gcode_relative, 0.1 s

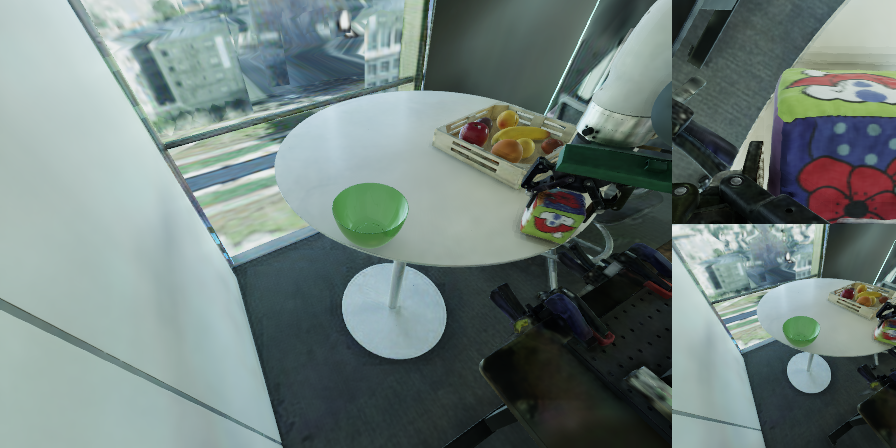R 326 1 46, 0 0 -100, 85 53 0, 88. Camera 153 539 448, 65 -26 -71, -44 -90 -8

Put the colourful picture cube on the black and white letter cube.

G91 G1 X0.0 Y-0.7 Z-1.5 A0.0 B0.1 C-0.1 S88.1
